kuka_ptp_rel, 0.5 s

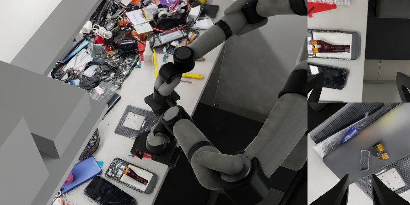R joints -44 24 -66 -97 -41 4 -80, 411 28 86, 0 1 -100, 53 85 1, 27. L joints -62 68 -80 -121 1 43 -53, 348 229 139, 0 0 -100, -100 -2 0, 89. Camera 124 777 1217, 23 -55 -80, -92 -39 0

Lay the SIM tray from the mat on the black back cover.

R: PTP_REL {A1 -3.49, A2 3.53, A3 -0.67, A4 -2.00, A5 3.80, A6 -0.73, A7 0.77}
R: GRIP(28.1)
L: GRIP(90.0)
